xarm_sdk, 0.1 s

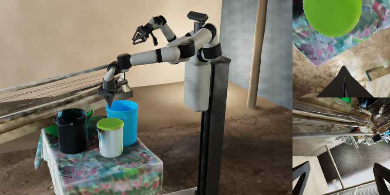R 283 -257 521, 80 4 -60, 28 86 43, 89. L 545 194 305, -1 0 -100, -88 48 1, 0. Camera 880 1716 912, -30 -89 -34, -95 32 0
right.set_servo_cartesian([282.6, -257.5, 520.7, 144.4, 42.1, 136.1])
right.set_gripper_position(842)
left.set_servo_cartesian([545.0, 193.7, 304.9, 179.6, -0.4, -118.7])
left.set_gripper_position(0)

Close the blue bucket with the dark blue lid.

left.set_servo_cartesian([544.9, 199.0, 309.4, 180.5, -0.4, -119.5])
